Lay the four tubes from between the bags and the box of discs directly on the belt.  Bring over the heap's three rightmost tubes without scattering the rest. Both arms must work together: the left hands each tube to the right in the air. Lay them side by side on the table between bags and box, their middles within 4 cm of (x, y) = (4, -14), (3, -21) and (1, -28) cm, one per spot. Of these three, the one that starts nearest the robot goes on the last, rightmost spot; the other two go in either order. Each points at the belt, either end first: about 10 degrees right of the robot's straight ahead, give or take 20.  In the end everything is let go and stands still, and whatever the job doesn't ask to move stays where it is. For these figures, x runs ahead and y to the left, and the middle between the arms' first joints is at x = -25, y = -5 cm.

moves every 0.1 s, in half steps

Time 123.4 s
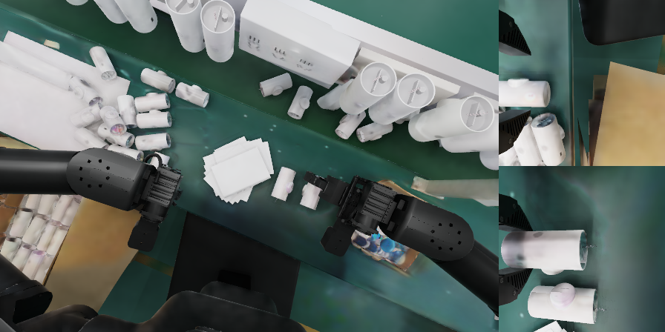C586 R549682256489597523408481536044e620604185 L438672252469594512412467535069e380594249

R498512501 L488500502501500504500
R496512501 L492502501
R496512499 L494502500501500504500
R498510501 L493502498
R498510501 L495502498e503484508
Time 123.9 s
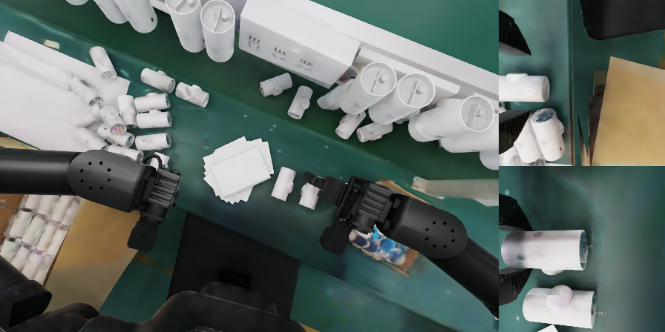C586 R549685256489597523408481536044e619605186 L436672253467594513413465534069e380593249

R498510501 L493502498e503480508
R496508501 L494500502501500504500
R498506501 L496500499
R498506501
R498506501 L496500499
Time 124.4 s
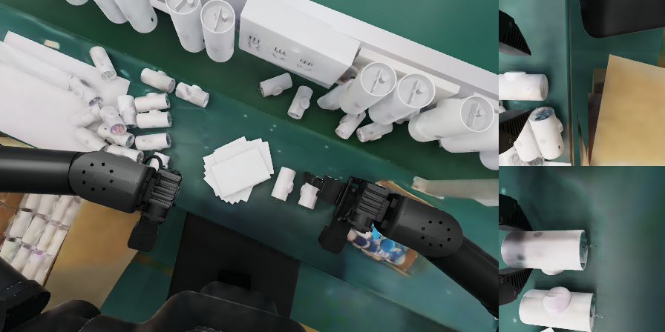C586 R549686256489597523408481535044e619606186 L435672253466593513413464534069e381590251

R498506501 L496502499e502482506
R496506501 L496502499e504478507
R498506501 L494498502
R498506501
R498506501
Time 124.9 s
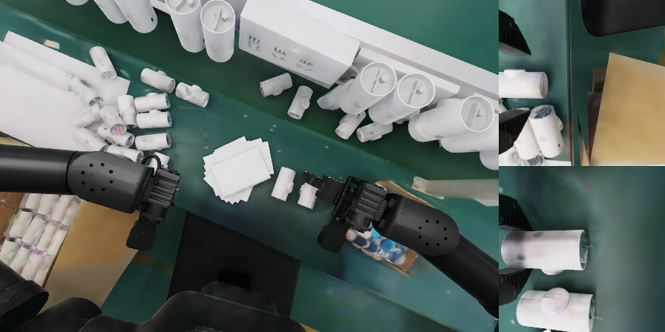C586 R548688256489597523408481535044e619606186 L435672253466593513413463534069e381587251

R498506501 Le507484508
R496506501 Le508480510
R496508501
R498508501
R497506499498500501520
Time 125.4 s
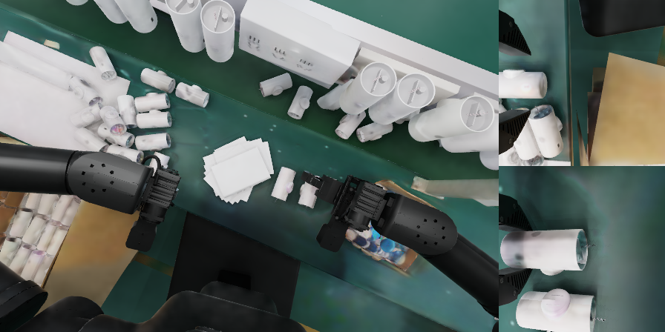C586 R549688256490597524408481536044e619607186 L434672253466593513414463534069e381585252

R496504499498500501520 Le510478511
R497504499500500500518 Le510480511
R500502500500500500509
R497500499
hold
